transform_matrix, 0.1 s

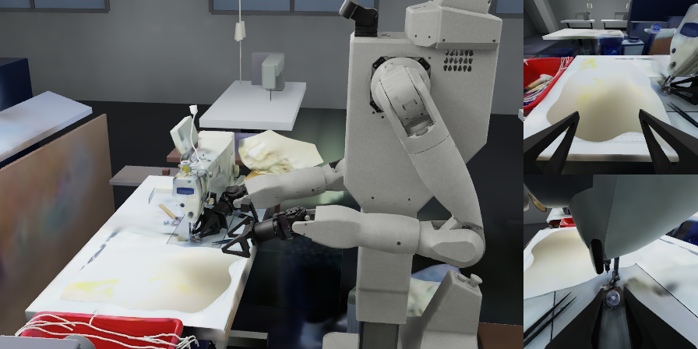R 601 13 23, 43 86 -27, 89 -45 0, 30. L 450 249 117, 93 1 -36, 1 -100 0, 89. Camera 141 1729 869, 14 -93 -34, -99 -14 0
right matrix: 0.116 0.895 0.431 0.601 0.244 -0.446 0.861 0.013 0.963 0.005 -0.270 0.023; gripper: 0.030
left matrix: 0.358 0.006 0.934 0.450 0.004 -1.000 0.005 0.249 0.934 0.002 -0.358 0.117; gripper: 0.089

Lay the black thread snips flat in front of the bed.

right matrix: 0.141 0.868 0.476 0.585 0.253 -0.497 0.830 -0.010 0.957 0.003 -0.289 0.022; gripper: 0.029
left matrix: 0.358 0.007 0.934 0.450 0.004 -1.000 0.006 0.252 0.934 0.002 -0.358 0.117
